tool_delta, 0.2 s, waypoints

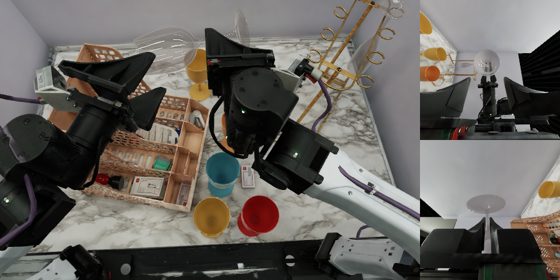R 7 347 337, -4 1 100, 1 100 -1, 9. L -99 351 263, 38 -4 92, -2 -100 -3, 87. Camera 797, -1 92 40, 100 1 0

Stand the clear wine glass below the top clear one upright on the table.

R500502500500500499491 L500500525503503501501
